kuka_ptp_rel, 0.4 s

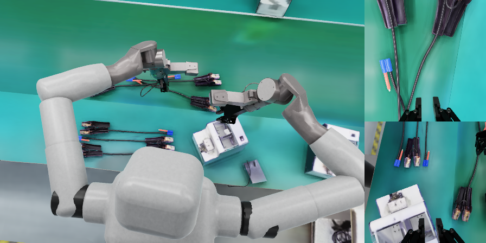R joints 103 68 -103 -113 40 28 66, 340 -150 217, -6 50 -86, 99 12 1, 17. L joints -94 20 113 -75 -49 48 -46, 491 60 83, 4 -15 -99, -99 -14 -2, 17. Camera -16 -40 1217, 31 2 -95, 10 -99 1

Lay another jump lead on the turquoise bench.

R: GRIP(17.7)
L: PTP_REL {A1 2.42, A2 -8.04, A3 -1.03, A4 13.89, A5 -0.22, A6 -4.94, A7 -3.81}
L: GRIP(17.6)
